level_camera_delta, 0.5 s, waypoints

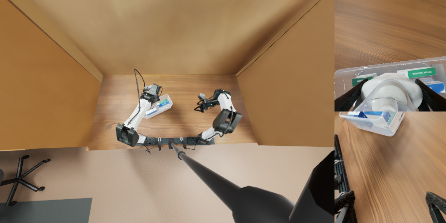R 267 771 306, -72 69 1, 45 46 76, 92. L -126 728 368, -17 86 48, 94 0 34, 61. Camera 922, 0 95 32, 100 0 0

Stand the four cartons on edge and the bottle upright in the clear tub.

R500500500501500500501 L488492486505484504490
